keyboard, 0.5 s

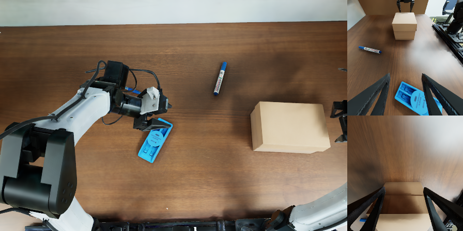R 500 700 225, -2 100 -3, -6 -3 -100, 77. L -13 667 250, 86 51 -5, -5 -2 -100, 59. Camera 791, 1 94 35, 100 -1 0

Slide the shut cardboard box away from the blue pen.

R> a39 f1 w4
